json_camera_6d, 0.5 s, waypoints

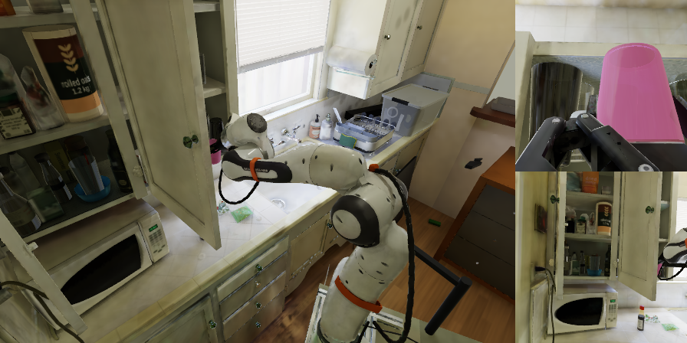R -181 -85 1119, -52 18 83, -74 39 -55, 71. Camera 1028, 0 -82 -58
{"arm": {"position": [-0.181, -0.085, 1.119], "rotation": [0.426, 0.902, 0.068, -0.740, 0.390, -0.547], "gripper": 0.071}}

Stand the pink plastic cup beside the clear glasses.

{"arm": {"position": [-0.231, -0.109, 1.170], "rotation": [0.324, 0.946, 0.010, -0.854, 0.297, -0.427], "gripper": 0.050}}
